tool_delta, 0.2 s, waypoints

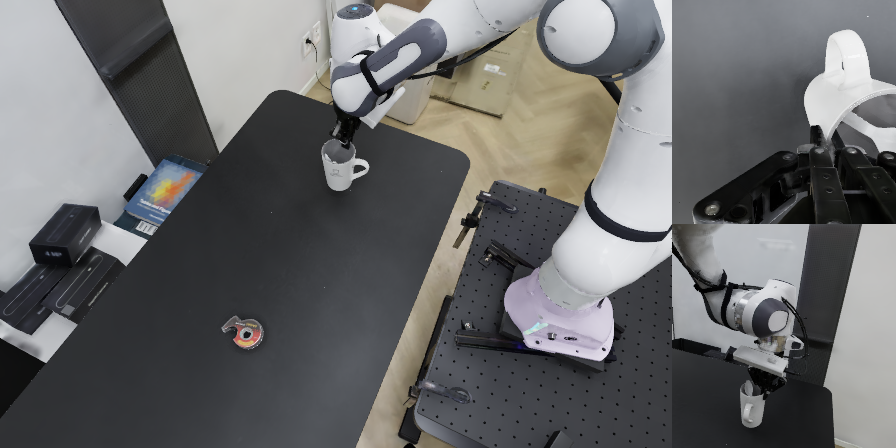R 28 785 711, -2 100 -4, -55 -4 -83, 6. Camera 944, 0 86 51, 100 0 0

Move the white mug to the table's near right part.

R499490491499501470494
